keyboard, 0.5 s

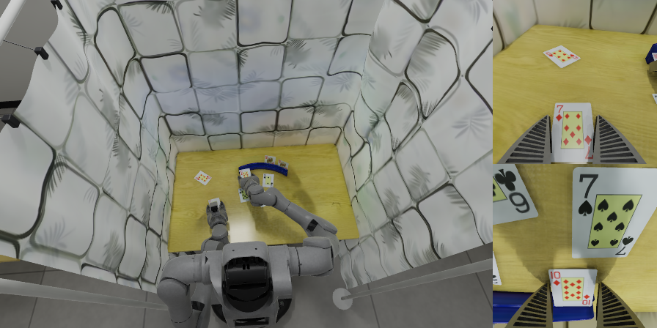R -40 1428 721, -18 72 67, -97 -3 -23, 68. L -208 1429 546, -20 67 72, 96 0 27, 64. Camera 1447, -2 87 49, 100 3 0

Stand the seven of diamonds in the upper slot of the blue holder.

R> x18 L> f1 s2 x17
